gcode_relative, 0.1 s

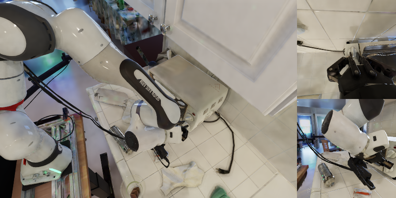R 624 -106 83, 80 20 -57, -20 98 6, 24. Camera 327 -380 755, 23 57 -79, 93 -37 0

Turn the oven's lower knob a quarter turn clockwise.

G91 G1 X0.0 Y0.0 Z0.0 A-0.3 B0.0 C-0.1 S24.0
